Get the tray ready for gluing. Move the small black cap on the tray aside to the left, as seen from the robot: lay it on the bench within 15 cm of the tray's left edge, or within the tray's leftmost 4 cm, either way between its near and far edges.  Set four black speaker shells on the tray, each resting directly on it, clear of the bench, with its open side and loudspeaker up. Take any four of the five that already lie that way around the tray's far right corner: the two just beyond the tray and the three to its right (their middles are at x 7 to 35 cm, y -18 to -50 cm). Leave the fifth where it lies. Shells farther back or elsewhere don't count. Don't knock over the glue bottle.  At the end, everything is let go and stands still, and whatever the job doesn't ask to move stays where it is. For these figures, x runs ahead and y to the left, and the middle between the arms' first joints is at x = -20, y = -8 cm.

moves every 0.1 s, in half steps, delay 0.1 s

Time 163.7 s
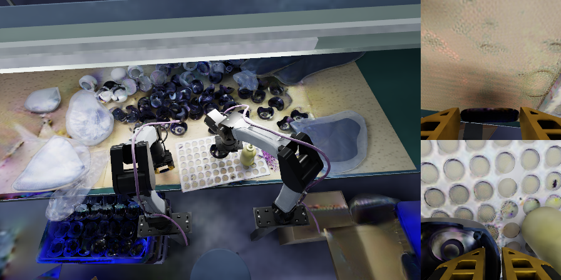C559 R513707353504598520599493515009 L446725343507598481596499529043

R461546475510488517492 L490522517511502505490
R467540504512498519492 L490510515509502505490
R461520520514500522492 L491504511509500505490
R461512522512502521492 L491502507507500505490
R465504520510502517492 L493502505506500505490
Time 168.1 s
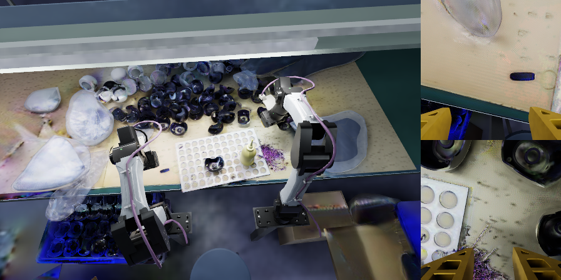C559 R569705392490597523589498545027 L432699341490595530596501529058

R588552504496462504500 L503500510
R543568513495468506500 L501502506
R502554514497474506500
R488534515501480506500
R491518511502488504500
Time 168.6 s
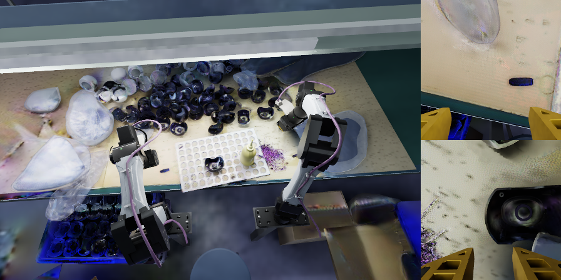C559 R582712392488597519583499556027 L432699342490594532596500529058

R491516507499492506500
R492518503499492506500
R492516503497494506500
R494516503498496504500
R496514500
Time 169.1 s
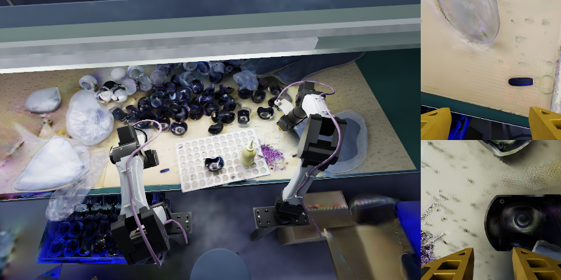C559 R581713392486597519581500559027 L432699342490594532596500529058

R498506502
hold
hold
hold
R489516523502506500500
R479532544506512499500
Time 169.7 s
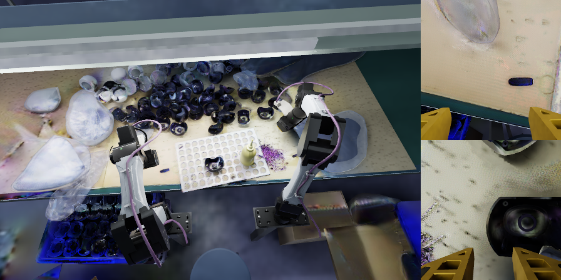C559 R580716394485597519581501559027 L432699342490594532596500529058

R480546534502512500500
R490546517500510500500
R506528503498510498500
R509518495498510498500
R509512495498508498500
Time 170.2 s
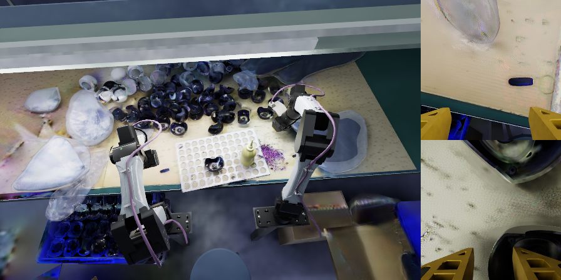C559 R577721397484597521581501558027 L432699342490594532596500529058

R509510493498508498500
R507508491496508500500
R507508491496508500500
R507506491496506498500
R507504493496504498500
